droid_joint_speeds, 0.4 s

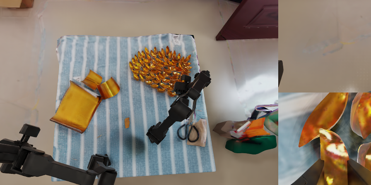R joints -67 114 73 -63 -17 -122, 164 -414 27, 19 32 -93, 80 -59 -4, 17. L joints 47 66 73 -47 2 2, 233 398 301, 55 53 -64, 69 -72 -1, 86. Camera 13 -69 1062, 24 -12 -96, -44 -90 0

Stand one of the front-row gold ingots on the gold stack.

[0.00, -0.12, 0.08, -0.19, 0.00, 0.00, 0.79, 0.00, 0.00, 0.00, 0.00, 0.00, 0.00, 0.00]
